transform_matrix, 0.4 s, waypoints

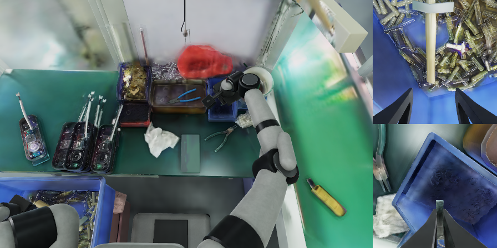R 580 -250 338, 7 -2 -100, 83 56 5, 6. L 134 466 277, 0 1 -100, -91 42 0, 47. Camera 79 -97 1108, 46 1 -89, 1 -100 0
right matrix: -0.554 0.829 0.071 0.580 0.830 0.557 -0.023 -0.250 -0.058 0.047 -0.997 0.338; gripper: 0.006
left matrix: -0.424 -0.906 0.004 0.134 -0.906 0.424 0.007 0.466 -0.008 -0.001 -1.000 0.277; gripper: 0.047

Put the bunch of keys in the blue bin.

right matrix: -0.568 0.820 0.068 0.588 0.822 0.570 -0.014 -0.242 -0.051 0.048 -0.998 0.278; gripper: 0.001
left matrix: -0.424 -0.906 0.004 0.135 -0.906 0.424 0.008 0.466 -0.009 -0.001 -1.000 0.277; gripper: 0.048
